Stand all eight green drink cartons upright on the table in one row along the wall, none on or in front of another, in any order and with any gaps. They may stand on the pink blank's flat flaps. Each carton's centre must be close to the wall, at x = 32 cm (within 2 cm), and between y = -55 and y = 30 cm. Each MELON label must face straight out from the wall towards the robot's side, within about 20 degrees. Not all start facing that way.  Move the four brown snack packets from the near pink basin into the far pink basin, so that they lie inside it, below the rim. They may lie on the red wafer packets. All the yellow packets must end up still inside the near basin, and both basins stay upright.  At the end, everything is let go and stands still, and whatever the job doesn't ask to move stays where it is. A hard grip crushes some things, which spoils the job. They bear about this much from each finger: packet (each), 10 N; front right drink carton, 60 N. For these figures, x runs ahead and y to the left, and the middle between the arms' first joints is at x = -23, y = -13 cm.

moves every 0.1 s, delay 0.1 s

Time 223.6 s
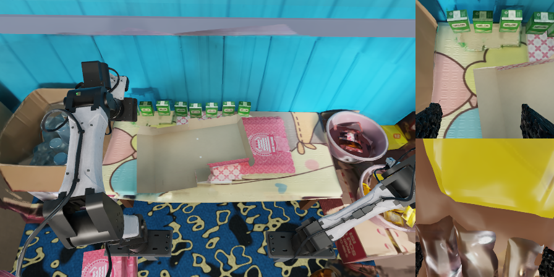C557 R669710328499600500600501509091 L436649373500582558600500500064

R501498501
R501498501
R501498501
R500498501
R501498501
R500498501
R500498502
R500498502500500500486
R500498501500500500486
R500498501500500500492
hold
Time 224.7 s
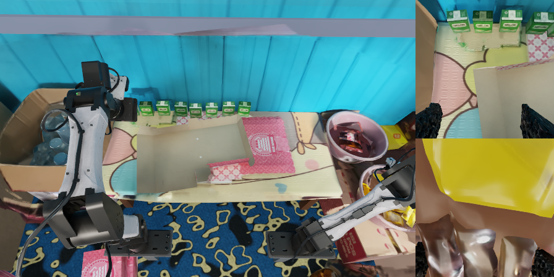C557 R670710328500600500600500509079 L436649373500582558600500500064

hold
hold
hold
hold
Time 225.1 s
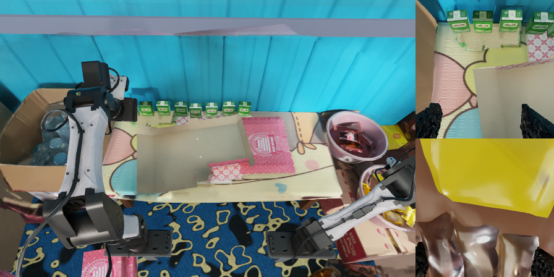C557 R670710328500600500600500509079 L436649373500582558600500500064

hold
hold
R499494502507500501500
R499488504515500501500
R500483503521500501500
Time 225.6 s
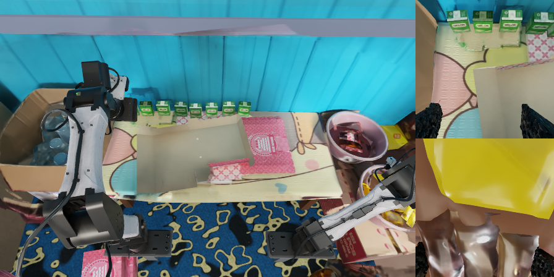C557 R670710329499600502600501509078 L436649373500582558600500500064

R500480502525500500500
R498479503527499499500
R498479505528498498500
R499480505528498497500
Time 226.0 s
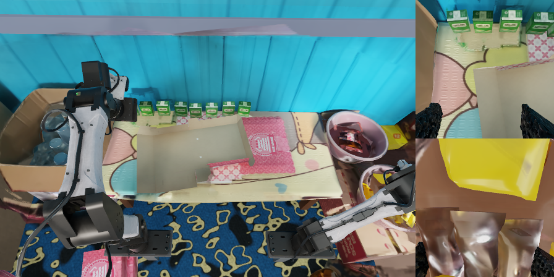C557 R670706327495597524600504507078 L436649373500582558600500500064

R500480504529498497500
R500484505522497496500
R500486506514497495500
R499489507508497495500
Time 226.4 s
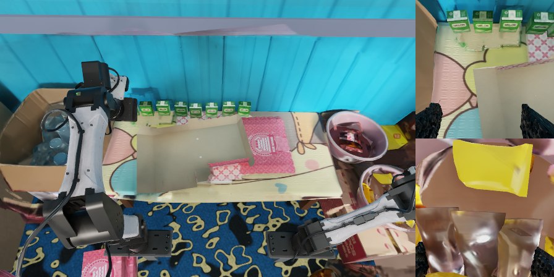C557 R670704327492589545600505507078 L436649373500582558600500500064

R500490506505498495500
R501491505505498495500
R501491505504499495500
R502492504503499495500
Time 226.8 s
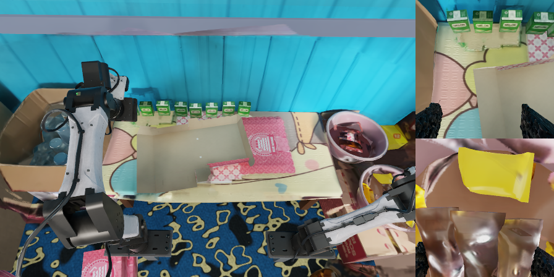C557 R669703327492588548600504508078 L436649373500582558600500500064

R503494503502500496500
R502498501
hold
R499502500
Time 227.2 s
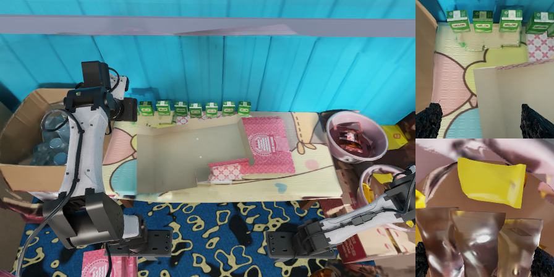C557 R670701328495586550600500509078 L436649373500582558600500500064

hold
hold
hold
R499487501496500500500
R499474502492499500500
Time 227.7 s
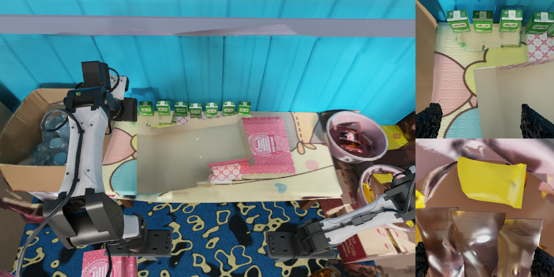C557 R670701328496586550600500509078 L436649373500582558600500500064

R499460509489504500500
R498450518486507501500
R493464528485510502500
R491482532485512504500
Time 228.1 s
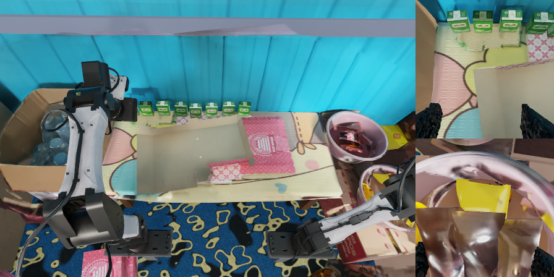C557 R671689334500589546600496509078 L436649373500582558600500500064

R490499531485514506500
R494504531485515506500
R499505532485516504500
R501510532485516504500
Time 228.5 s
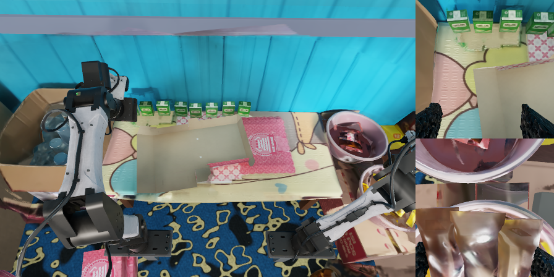C557 R667684348502592538600497503078 L436649373500582558600500500064

R499516532484516505500
R499517532484516505500
R500516531485516504500
R499515531487516502500
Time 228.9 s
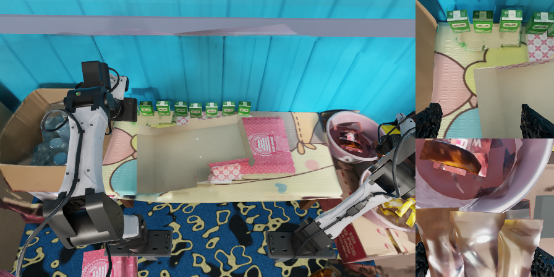C557 R665684363504595531600498494078 L436649373500582558600500500064

R499515531488516500500
R499515530489516499500
R500515533491515498500
R501516534493515498500
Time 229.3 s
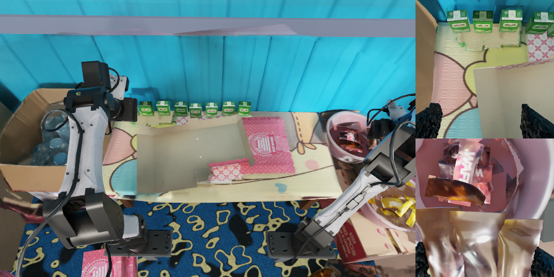C557 R662684376507596526599497484078 L436649373500582558600500500064

R502516533493515497500
R502518533494515498500
R502520534495515498500
R501522532495515498500
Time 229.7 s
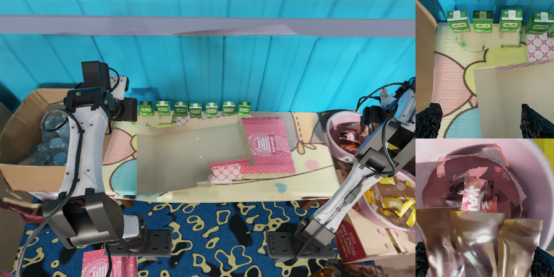C557 R661684390511596527597495476078 L436649373500582558600500500064

R501535524494512499500
R501547516492509500500
R503549508492507500500
R507548504492506500500
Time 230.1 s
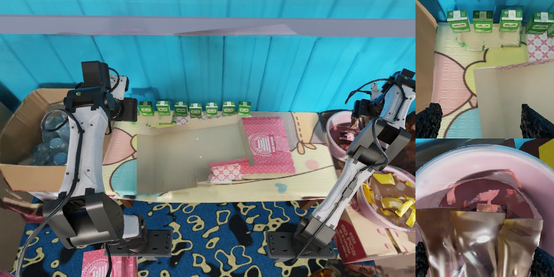C557 R658690400511596526595497470078 L436649373500582558600500500064

R509542503493505498500
R510539504494504497500
R510535505495504497500
R509530505496504496500
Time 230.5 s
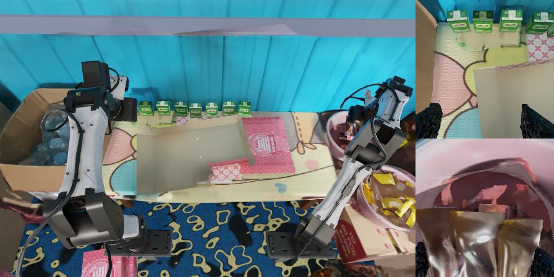C557 R658699399508597521595499468078 L436649373500582558600500500064

R509527505496503496500
R508525504496503496500
R507528502495503497500
R508529502495503497500
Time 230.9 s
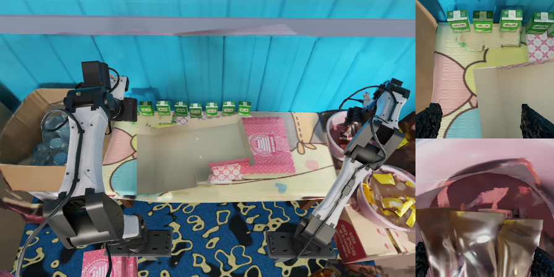C557 R658702400508598521595500467078 L436649373500582558600500500064

R508528502495503496500
R508526503495503496500
R508522503496503496500
R508520502496502496500
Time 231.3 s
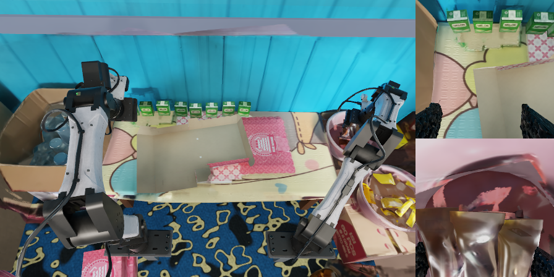C557 R658705400507598520594500467078 L436649373500582558600500500064

R507519501495502496500
R507518501496502496500
R506518500495502496500
R505519498495502497500
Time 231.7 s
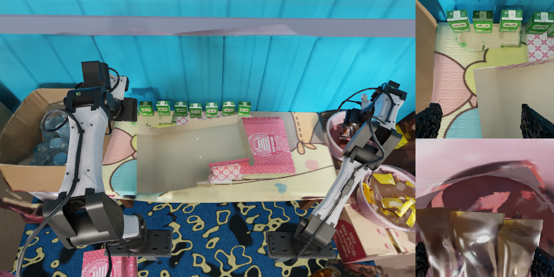C557 R659706401508598520594499467078 L436649373500582558600500500064

R504517499496502497500
R504511500497502497500
R504502501499502497500
R503499501
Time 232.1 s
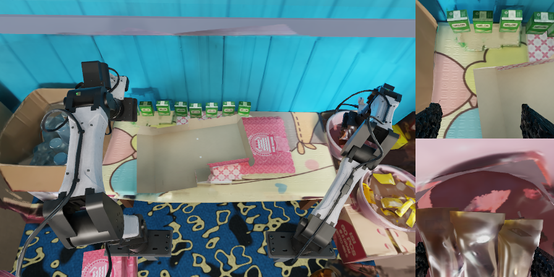C557 R659711400510598515594496466078 L436649373500582558600500500064

R503499501
R502499501
hold
hold
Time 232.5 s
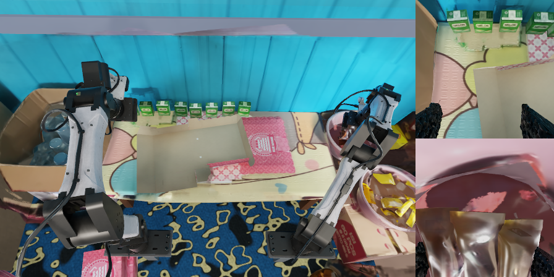C557 R660710401512598515594494465078 L436649373500582558600500500064

hold
hold
hold
R500500499500500501509
R499500499500500501509
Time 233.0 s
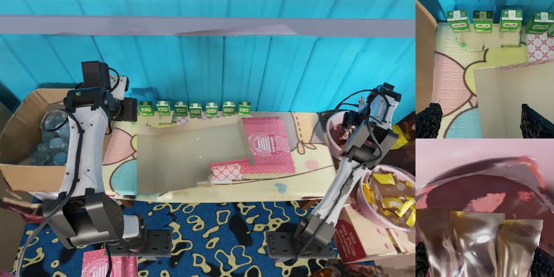C557 R660710401512598516594494465080 L436649373500582558600500500064

R499501499500500501506
R499501498
R499501498
R499501498
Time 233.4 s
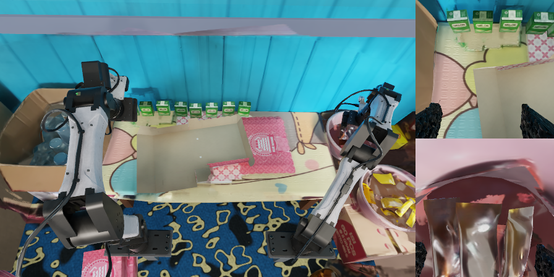C557 R660710401512598516594494465087 L436649373500582558600500500064

R499488498501500500500
R499476498502500498500
R499458498505500496500
R499440498507500495500
R499421499511500492500
R500428502510500492500
R497428499510500492500
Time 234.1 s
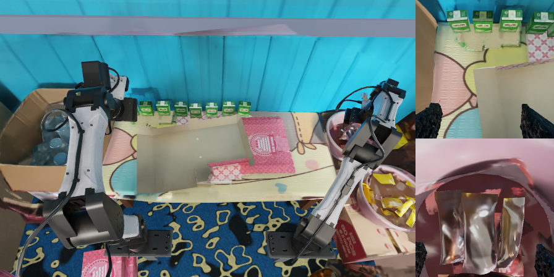C557 R659701400514597519593493465087 L436649373500582558600500500064

R489436492507500495500
R478437484503500498500
R467434477501500500500
R458435472499499502500
